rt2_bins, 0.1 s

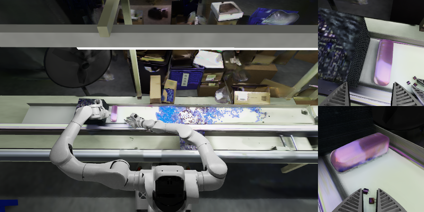R 604 331 21, 47 69 -55, 82 -57 -1, 22. L 552 471 186, 46 10 -88, 20 -98 -1, 71. Camera -174 41 1381, 56 0 -83, 0 -100 0

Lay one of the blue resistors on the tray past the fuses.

0 129 124 139 127 128 126 205 128 128 128 128 128 128 102
